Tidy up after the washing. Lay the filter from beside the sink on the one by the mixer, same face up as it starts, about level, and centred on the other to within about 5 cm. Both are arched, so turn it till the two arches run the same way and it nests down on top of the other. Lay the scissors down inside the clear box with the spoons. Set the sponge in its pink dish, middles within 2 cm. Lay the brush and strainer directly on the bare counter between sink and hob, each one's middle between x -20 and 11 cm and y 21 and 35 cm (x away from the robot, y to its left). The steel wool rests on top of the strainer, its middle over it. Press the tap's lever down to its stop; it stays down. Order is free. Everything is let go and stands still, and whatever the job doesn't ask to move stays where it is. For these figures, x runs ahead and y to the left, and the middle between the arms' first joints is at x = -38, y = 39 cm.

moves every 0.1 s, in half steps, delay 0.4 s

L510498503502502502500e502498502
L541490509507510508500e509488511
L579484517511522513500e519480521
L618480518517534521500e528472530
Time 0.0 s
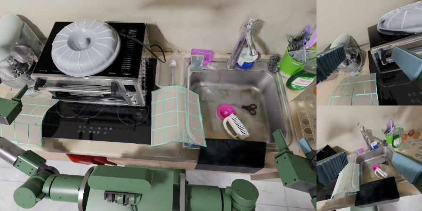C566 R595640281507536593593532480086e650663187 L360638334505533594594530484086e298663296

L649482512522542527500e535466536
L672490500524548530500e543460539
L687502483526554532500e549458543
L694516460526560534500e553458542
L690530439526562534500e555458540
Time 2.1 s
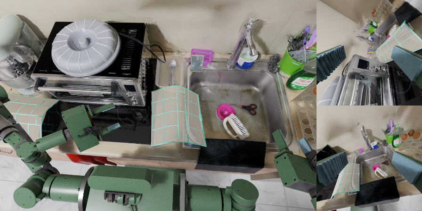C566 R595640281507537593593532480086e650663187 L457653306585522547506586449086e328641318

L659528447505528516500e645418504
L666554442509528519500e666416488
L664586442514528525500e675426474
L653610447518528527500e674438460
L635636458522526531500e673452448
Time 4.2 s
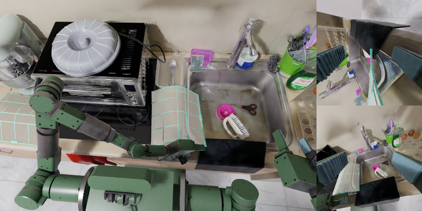C566 R595640281507537593593532480086e650663187 L536705284580559512443581487078e417611302

L499508516506492500480
L499510514504492500493
L499508512504492500500e512510503
L498504506502496500468
L500502502500500500469
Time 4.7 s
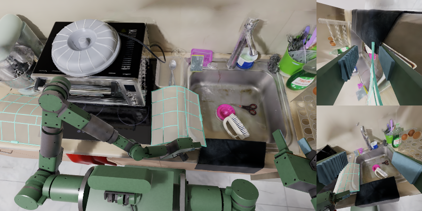C566 R595640281507537593593532480086e650663187 L536707288581554521447584487035e420614304

L500502500500500500485
hold
hold
hold
L500488500
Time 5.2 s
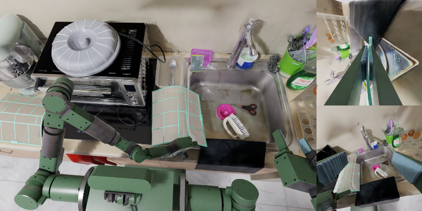C566 R595640281507537593593532480086e650663187 L536709291580554526448584487004e422615304

L500476500
L500470500
L500472500
L500476502
L500486502
L500496500
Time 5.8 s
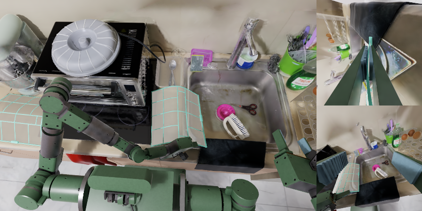C566 R595640281507537593593532480086e650663187 L536707290580555525447584487003e421613303

hold
hold
L500492500502502498498e494498502
L500474496502508496498e478492504
L498448494504514496498e458480501
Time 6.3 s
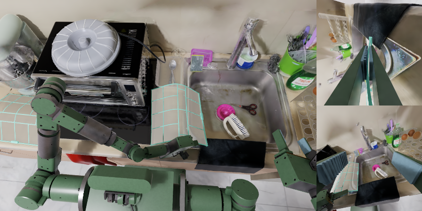C566 R595640281507537593593532480086e650663187 L536703290580554525447584487003e418610300

L491422493508520493498e436472498
L483406487511526491498e418468498
L469394484517532491498e401466493
L453388483524534492498e385466488
L433386485528534494498e371470483
L415394484532534498498e362476476
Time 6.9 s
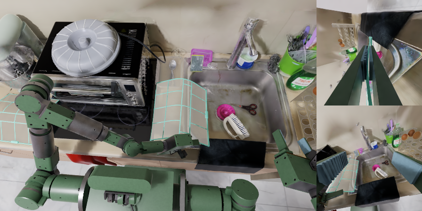C566 R595640281507537593593532480086e650663187 L534690288585550517450587497003e407606300

L399406489538532501498e355486468
L386422500542528505498e353496464
L374440511545524509498e355508460
L367454523547518513498e359520456
L366466535545510515498e367530455
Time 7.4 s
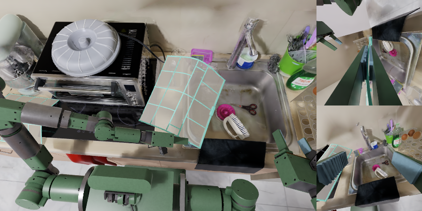C566 R595640281507537593593532480086e650663187 L518662283590544499459585534003e375599296

L369480541541504515498e379538458
L373484549539500513498e389544460
L383488550535496514498e403546463
L397494545529494514498e424544469
L413494540523494510498e438540474
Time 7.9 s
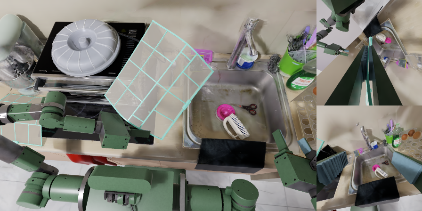C566 R595640281507537593593532480086e650663187 L483650289584554504459557571003e340603285

L438496530517494507498e457530483
L465498518508496503498e477518492
L488498507e492506497
hold
hold
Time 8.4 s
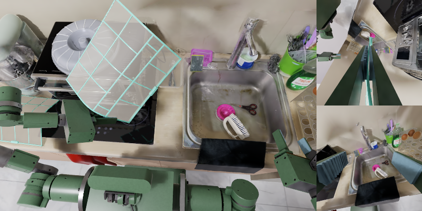C566 R595640281507537593593532480086e650663187 L456648301576561523451531582003e318613277

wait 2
L496498498e496504498
L485494493500498496498e482516497
L471486484497496492498e464534497
L454480479497494486498e449554494
L442478478497492482498e437572490
L428476477497488480498e429590487
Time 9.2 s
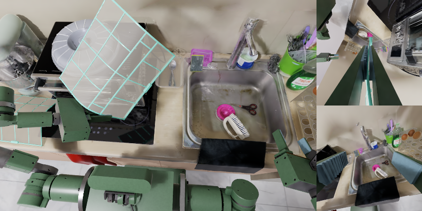C566 R595640281507537593593532480086e650663187 L452648302575560526450528582003e314617276

L416480478496484478498e429606481
L408484480496482474498e428624475
L401490485496476468498e432642469
L395498491496472466498e441654464
L390504498497468464498e455664457
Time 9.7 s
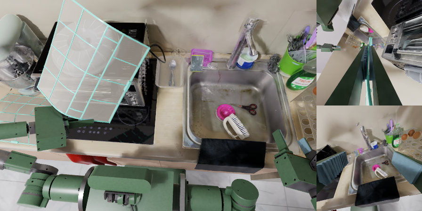C566 R595640281507537593593532480086e650663187 L440643297581551530448537577003e301631274

L390512502495464460498e469672452
L390522506495460458498e486674447
L390526510495456456498e504672446
L393532513493454452498e520668440
L399540515491456453498e534658439
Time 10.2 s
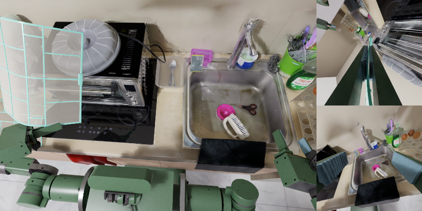C566 R595640281507537593593532480086e650663187 L410642293582527550445558559003e285673263

L403542513493456452498e548648443
L409544510493456452498e556634446
L416546508493458456498e561616450
L426544505493464460498e561598454
L438538502494468464498e557580462
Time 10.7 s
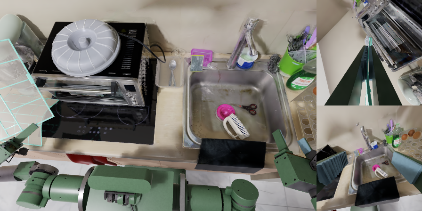C566 R595640281507537593593532480086e650663187 L382651296561500580456583533003e288715249

L450532499496474470498e548560469
L464526499497482480498e539546481
L480516499499490488498e521524488
L494506500500496496498e508510495
hold
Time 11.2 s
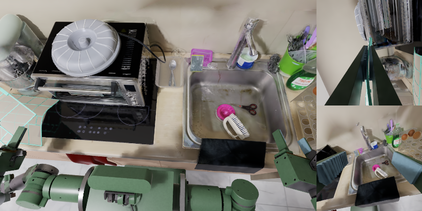C566 R595640281507537593593532480086e650663187 L363662298528489595482597516003e303742237

hold
hold
hold
L496504504496498500498e494492494
L489512517488494499498e477470486
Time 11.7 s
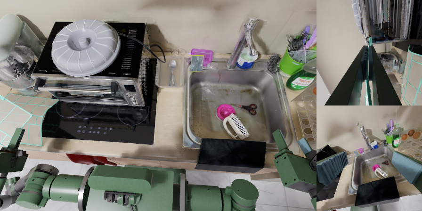C566 R595640281507537593593532480086e650663187 L359665297520489597488598514003e308748235

L478526534476488500498e456440479
L469536548468484502498e440412476
L466542557464480503498e435390486
L464548563462476503498e430368503
L469550566464476503498e436362527
L477548570468478502498e447366552
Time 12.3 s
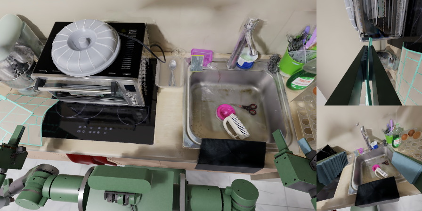C566 R595640281507537593593532480086e650663187 L355668302514500599489599501003e301738232

L489548569474482500498e461380577
L503550566480486497498e477402596
L514548561486488497498e489422605
L522544555490492495498e499442606
L525534544494494494498e506464592
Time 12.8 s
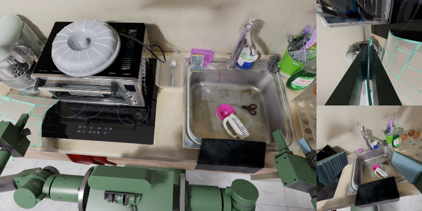C566 R595640281507537593593532480086e650663187 L346680320492531595493595469003e286706238

L524540532491496493498e510486580
L517526517496500496498e507500542
L506512506e503504514
hold
hold
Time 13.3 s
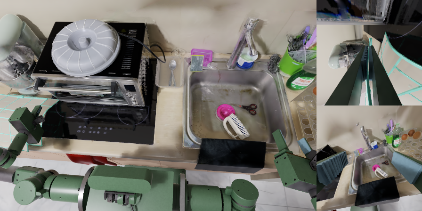C566 R595640281507537593593532480086e650663187 L350691333485541590502591459003e283689260

hold
hold
L505508508
L507518516
L507522516
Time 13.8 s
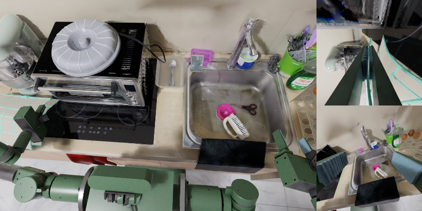C566 R595640281507537593593532480086e650663187 L352694335486542589502591458003e284689266

L507522516
L509522515
L507514510e506514524
L504518506
L502528506
L502518504
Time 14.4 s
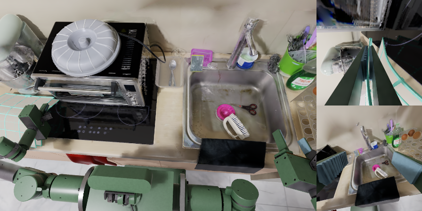C566 R595640281507537593593532480086e650663187 L353698339485542590503591458003e284690267

L502510500498500498520
L500502500500500498520
L500502500500500500509e503508508
Le505508512
hold
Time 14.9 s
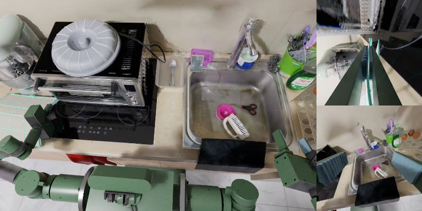C566 R595640281507537593593532480086e650663187 L354702340485543589502590457008e285694270

hold
L512498499498506500500
L524496498494514500500
L528496498492518501500
L524496498494514500500
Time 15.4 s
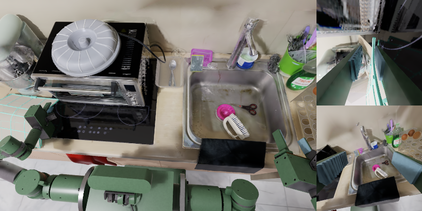C566 R595640281507537593593532480086e650663187 L354703340486542589502590457022e286695270

L513490491496510500512e503512510
L507482483498508500512e503510508
L505484482496506500500
L505480484498506502500
L505478484498506500500
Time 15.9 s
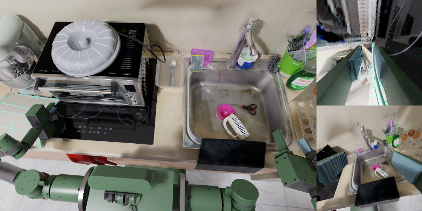C566 R595640281507537593593532480086e650663187 L360701340496547588496588453027e285695269

L505480484498506500500
L505480484498506500512
L505480482498506500512
L505480482498506502500
L505478484498506502500
